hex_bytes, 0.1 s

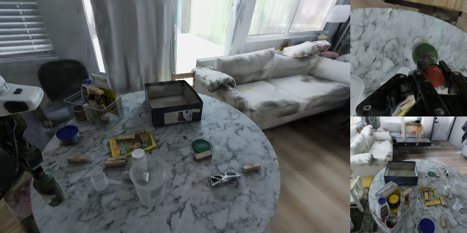R -346 353 271, 1 100 0, -90 0 43, 27. Camera 567, 1 58 82, 100 -2 0

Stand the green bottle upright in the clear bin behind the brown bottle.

7AC816728800800800FFF
